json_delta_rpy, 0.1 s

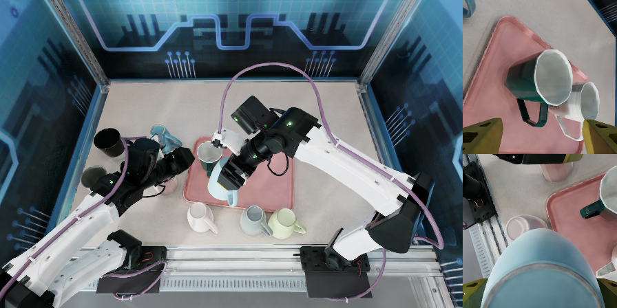R 182 10 242, -4 55 -83, 88 -38 -29, 75. L 251 147 172, 63 -46 -62, 15 -72 68, 60. Camera -115 0 850, 50 1 -87, 0 -100 -1

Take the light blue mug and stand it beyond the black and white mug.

{"right": {"position": {"x": 7.5, "y": 0.9, "z": -1.2}, "rotation": {"roll": 2.2, "pitch": 3.0, "yaw": -1.9}, "grip": 0.56}, "left": {"position": {"x": -1.0, "y": 0.8, "z": 2.6}, "rotation": {"roll": -3.4, "pitch": -1.3, "yaw": 0.6}}}
